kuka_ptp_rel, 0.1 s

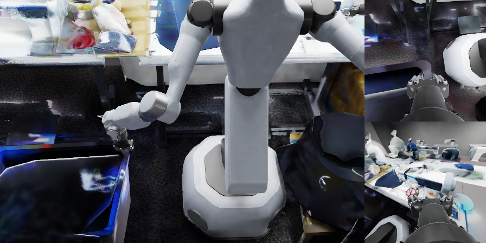R joints -132 50 109 123 51 -36 -55, 292 -434 245, 72 33 -61, 40 -91 -2, 90. L joints 118 -68 -63 -75 2 16 43, -94 537 -258, 11 -8 -99, -10 -99 7, 33. Camera -1196 311 1385, 62 -2 -79, -3 -100 0

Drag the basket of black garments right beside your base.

L: PTP_REL {A1 0.03, A2 -0.29, A3 0.11, A4 -0.83, A5 0.07, A6 0.63, A7 -0.22}
L: GRIP(29.9)
